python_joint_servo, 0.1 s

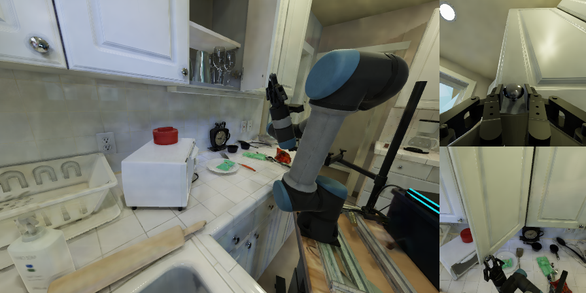R joints -246 -100 133 -305 -64 94, 278 -38 508, 38 20 90, 46 -89 1, 30. Camera 252 633 429, 30 -90 -31, -94 -33 6
arm.servo_j([-4.302, -1.747, 2.320, -5.319, -1.125, 1.639])
arm.gripper.move(0.030)

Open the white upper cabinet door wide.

arm.servo_j([-4.582, -1.800, 2.308, -5.433, -1.188, 2.103])
arm.gripper.move(0.000)
